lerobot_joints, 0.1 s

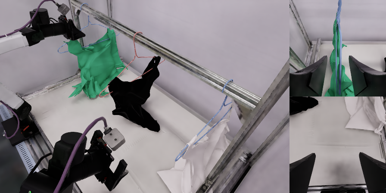R joints 27 26 54 -59 24 15, 166 -294 264, 88 -2 -47, -3 -100 -3, 88. L joints 14 73 72 -3 14 -1, 425 368 382, 100 -1 -9, -1 -100 2, 45. Camera 16 -552 820, 52 52 -68, 73 -68 4
{"right_j1.pos": 26.5, "right_j2.pos": 25.6, "right_j3.pos": 53.8, "right_j4.pos": -58.7, "right_j5.pos": 24.4, "right_j6.pos": 14.7, "right_grip.pos": 100, "left_j1.pos": 13.6, "left_j2.pos": 73.3, "left_j3.pos": 72.1, "left_j4.pos": -2.9, "left_j5.pos": 14.3, "left_j6.pos": -0.5, "left_grip.pos": 50}

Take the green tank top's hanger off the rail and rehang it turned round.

{"right_j1.pos": 26.5, "right_j2.pos": 25.6, "right_j3.pos": 53.8, "right_j4.pos": -58.7, "right_j5.pos": 24.4, "right_j6.pos": 14.7, "right_grip.pos": 100, "left_j1.pos": 12.8, "left_j2.pos": 73.1, "left_j3.pos": 72.7, "left_j4.pos": -0.3, "left_j5.pos": 13.4, "left_j6.pos": -0.3, "left_grip.pos": 50}
